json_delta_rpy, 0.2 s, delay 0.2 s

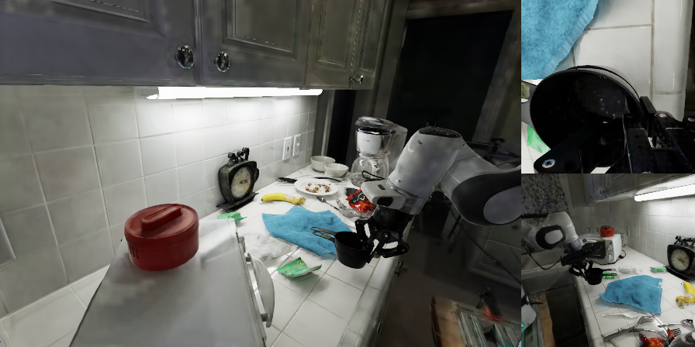R 346 -82 77, 23 -4 -97, -94 27 -23, 7. Camera 379 532 489, 39 -86 -34, -90 -43 4

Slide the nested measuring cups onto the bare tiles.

{"arm": {"position": {"x": -0.5, "y": -0.1, "z": -4.8}, "rotation": {"roll": -0.1, "pitch": 0.1, "yaw": 0.2}, "grip": 0.01}}
